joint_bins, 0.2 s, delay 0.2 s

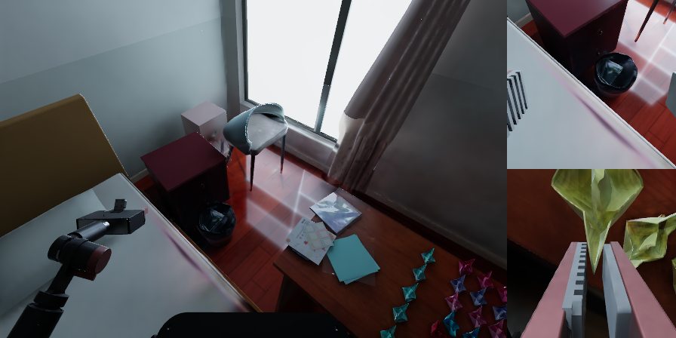R joints 53 -47 -80 -105 41 66 15, 129 -511 90, 7 -1 -100, -18 -98 0, 8. L joints -81 -87 105 -114 13 58 -19, 549 391 215, 75 -1 -66, 1 -100 2, 70. Torso joints 238. Base. Camera 106 0 881, 69 0 -72, 0 -100 0

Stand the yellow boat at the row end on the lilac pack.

128 128 128 128 128 128 128 22 128 128 128 128 128 128 128 255 128 128 128 128
